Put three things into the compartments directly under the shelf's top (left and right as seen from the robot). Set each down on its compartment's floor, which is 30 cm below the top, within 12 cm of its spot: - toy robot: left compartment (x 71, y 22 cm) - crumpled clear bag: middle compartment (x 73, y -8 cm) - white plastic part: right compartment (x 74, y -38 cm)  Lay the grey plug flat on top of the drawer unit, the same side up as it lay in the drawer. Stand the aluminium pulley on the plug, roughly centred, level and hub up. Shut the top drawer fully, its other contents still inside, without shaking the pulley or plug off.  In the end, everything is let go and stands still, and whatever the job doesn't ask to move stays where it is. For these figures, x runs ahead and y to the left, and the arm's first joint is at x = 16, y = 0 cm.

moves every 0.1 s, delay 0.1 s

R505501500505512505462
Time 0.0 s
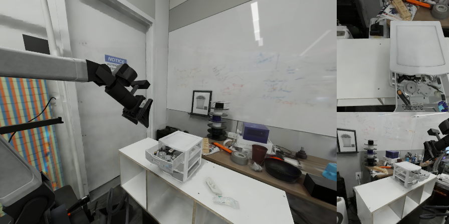C511 R471539372549566556576498435074

R510501500510523510462
R518505499516538516475
R525509497519550520500
R531515495521558524510
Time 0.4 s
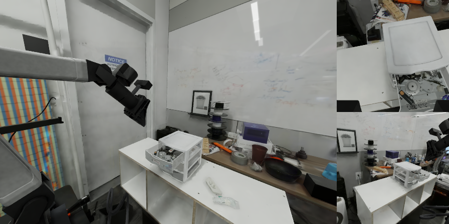C511 R473539372554565553562512422032

R533519494522563527500
R534520493522565528500
R531521491522565528500
R527524488520565530500
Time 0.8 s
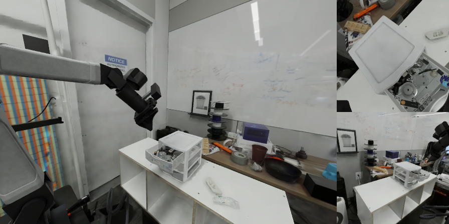C511 R483542372563570535506541409035

R523527486519564531500
R523528486518563531500
R521528485517561531500
R519526486514554528500
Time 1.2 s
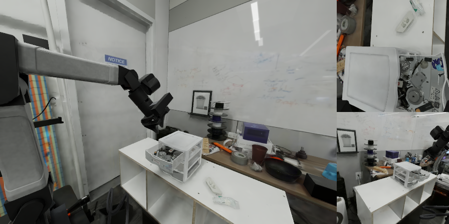C511 R493545371558580517445553436035

R516525487512548525500
R511526490508538522500
R508527493506530520500
R504530495501519517500
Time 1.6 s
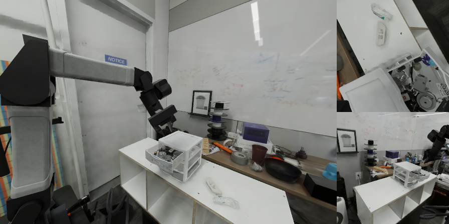C511 R500548369549587506417548471035

R501531496498511514500
R496526496497505511500
R494520496497503509500
R493515495498502508500
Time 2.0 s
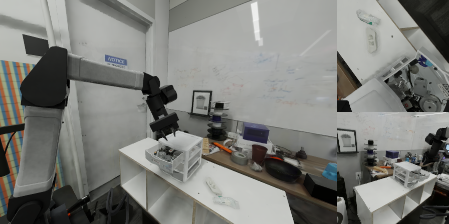C511 R504554369541591502410541485035

R493514495498502508500
R493514495498502507500
R493514495497502507500
R494512496498501506500
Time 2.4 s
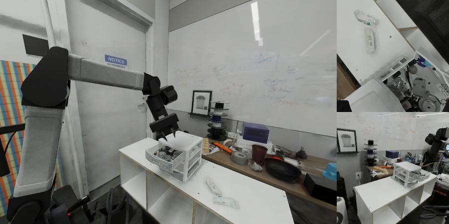C511 R503554369540592502410540485035

R495510497498501505500
R497504498
hold
hold
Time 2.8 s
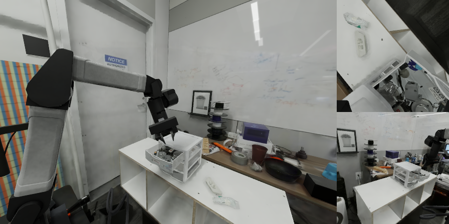C511 R502557368535594499407534486035

R501498501
R502498501
R501499501
hold
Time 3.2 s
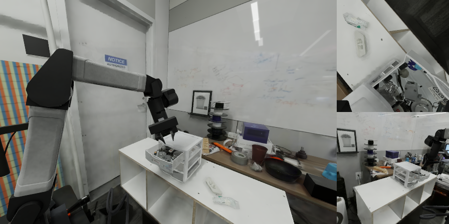C511 R502557368535594499407534486035

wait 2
R500512503502500503500
R500523506503500507500
R500536504501501510500
R501546502498501511500
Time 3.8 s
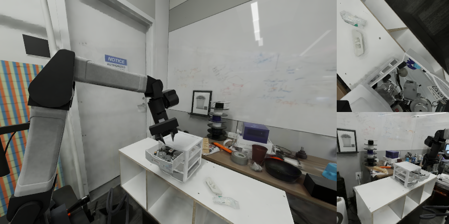C511 R502559369531595500406531486035

R500546500496501510500
R499544499496501509500
R499535499497501507500
R500528498497501505500
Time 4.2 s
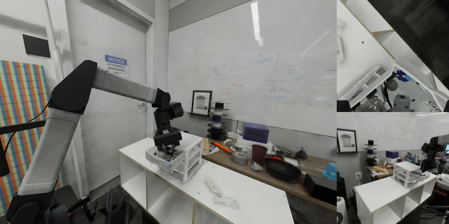C511 R501572369520598495403519486035

R500522499498500503500
R500519499498500502500
R500514499
R500511499
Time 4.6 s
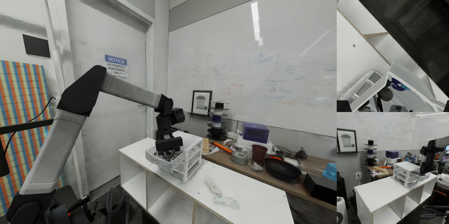C511 R501577368516598493402515486035

R500511499
R500511500
R500511499
R500511499
R500511499
R500510499
R499510499
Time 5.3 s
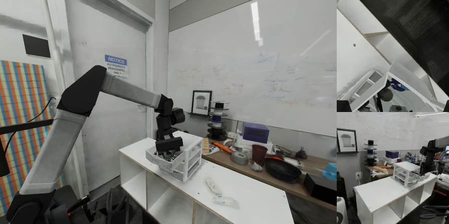C511 R501577369517598493402515486035

R499510498
R499510498
R499506499500500500500
R499501499501500499500
R500499499
R500497499501500498500
R500497499501500498506
R500497499501500498506
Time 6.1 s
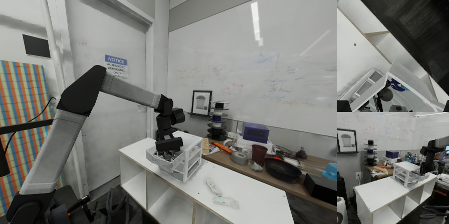C511 R502577369517598494402516486036

R499497499
R497498499
R497498499
R498498498
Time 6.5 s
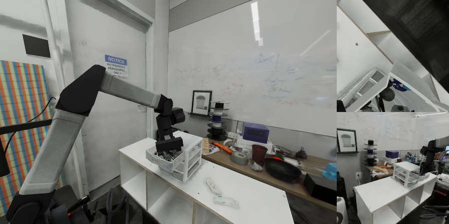C511 R502577369518598495402517486041

R498502498499500501500
R497506498498500502500
R497509498498500503500
R497512497497500504500
R497512497497500504500
R496511498497500504500
R496511498497500504500
R497512498497500504500
R497511497497500504500
R497511497497500504500
R497511498497500504500
R497511498497500504500
R497503498499500502500
R497495498500500500500
R497491499501500499500
R497487499501500498500
R498487499
R498488499
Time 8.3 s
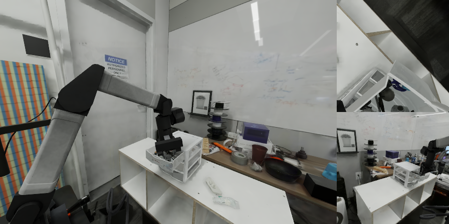C511 R502576369519598495403518487041

R499488499
R499488499
R499488499
R499488499
R499488498
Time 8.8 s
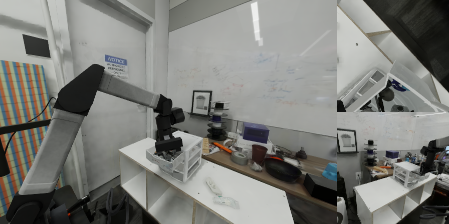C511 R502576369519598495403518487041

R499489499
R499493498
R499498499
hold
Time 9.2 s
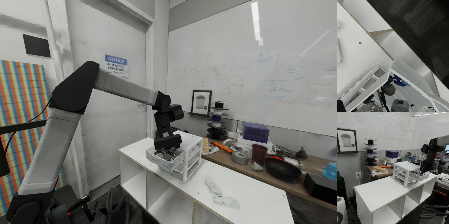C511 R502573369520598496403520487041

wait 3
R501505500499500501500
R501509500
R500513500498500503500
R500518500497500504500
R500521499497500505500
R499524499496500505500
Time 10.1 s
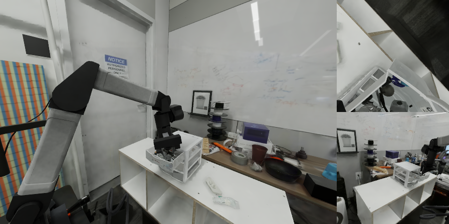C511 R501574368520598496403519487041

R499521500497500504500
R500517500498500503500
R500515500498500503500
R500515500498500503500
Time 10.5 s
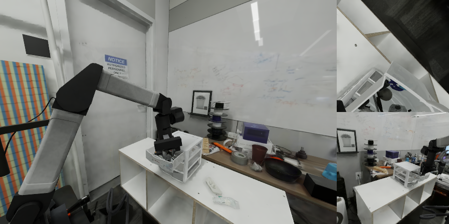C511 R501576368518598495402517487041

R500515500498500503500
R500515500498500503500
R500512500498500502500
R500507501
R501502500
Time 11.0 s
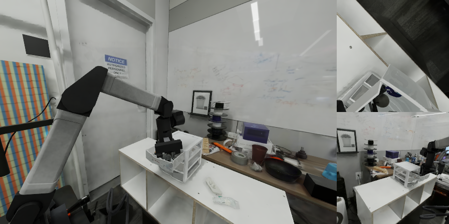C511 R501579368515599493402514487041

hold
hold
R501500501500500500474
R501500500500500500474
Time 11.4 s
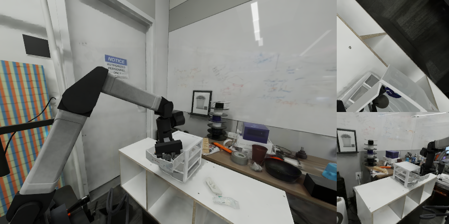C511 R501579368515599493402514487035

R501500500500500500485
R501500500500499500490
R500500501500499500490
R500500501500499500490
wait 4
R501490501502500498490
R502480501503500495490
R502463501506500491490
R501447501509500488490
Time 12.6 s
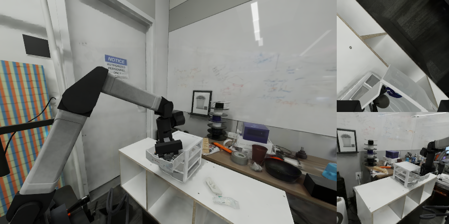C511 R501579368515599493402514487025

R500434500510499485490
R498430500511499484490
R497444502508498488490
R497459503505497493490
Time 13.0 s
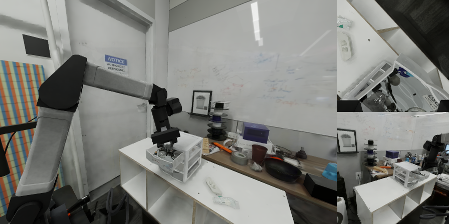C511 R502564368527596501404527489024

R500475510500494499490
R501482517497491502490
R506491529495488505490
R506502535493486508490
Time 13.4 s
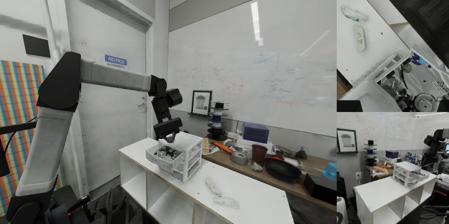C511 R505557372531595503406531485024

R506506533494488507490
R505505527496490506490
R500502517497494504490
R500500512499496503490
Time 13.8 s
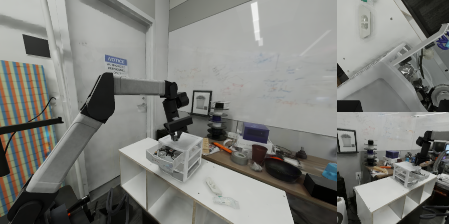C511 R511560383526596502407526475024

R496503507499497503490
R494505505499497503490
R494506504499497504490
R494506504499498503490
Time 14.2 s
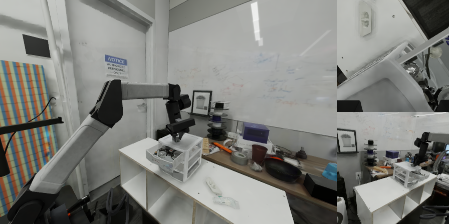C511 R513564385524597500407523473024

R494502504499498503490
R493499504
R493499504
R493499503
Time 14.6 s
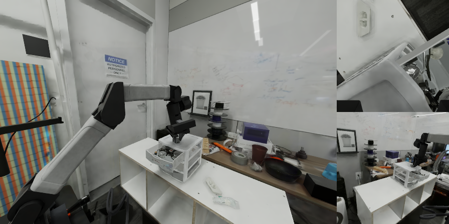C511 R513565385523597499406522473024

R493499503
R493499503
R494499503
R496499502
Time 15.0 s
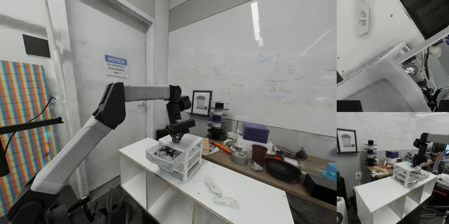C511 R513565386523597499406521472024

R498499500
hold
hold
R500497500501500500531
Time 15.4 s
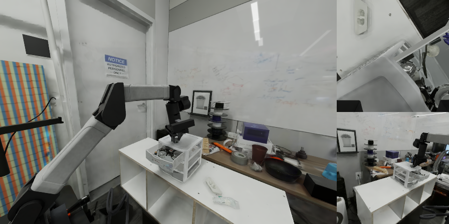C511 R512565386522598498407520471024

R500496500501500500531
R501483500503500497524
R502471500505499494500
R502460500506496490500
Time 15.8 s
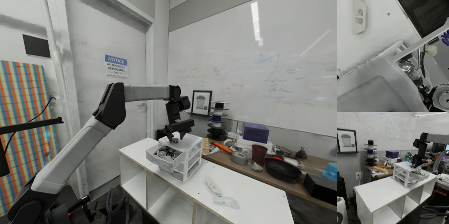C511 R511565386521598499406519470055

R503450499507493486500
R502448499505486482486
R502454498503480480486
R502466499499471478500
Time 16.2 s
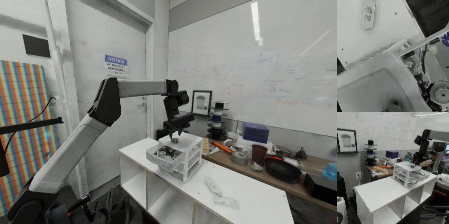C511 R509557385526596503411525463039

R503477498495465475506
R500481495490454471500
R498479493487447466500
R496474491486441463500
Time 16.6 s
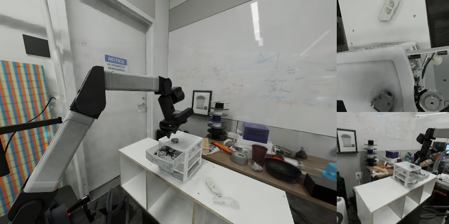C511 R505556384534594508429531437040

R494472490486439461500
R493473489486439462500
R491477489486439463500
R489480491488443467500
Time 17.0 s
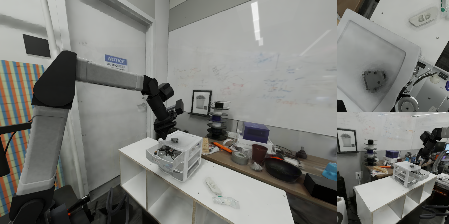C511 R497555379547586520487529405040

R486483492490447471500
R488485494492455475500
R489486496495462479500
R492490498497471483500
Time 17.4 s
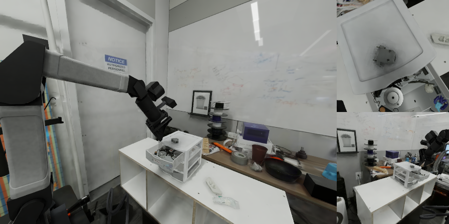C511 R490555373549580535546510412040

R494494499498477487500
R497499500499486491500
R499503501500492495500
R501500502502497496500
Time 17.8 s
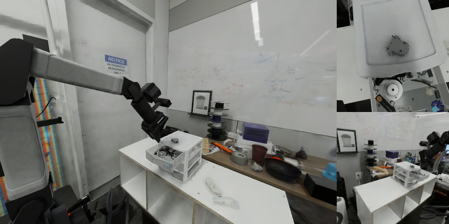C511 R487557372546579541565502424040

R503496503503499496500
R503495504504499495500
R503495504504500496500
R503495504504500496500
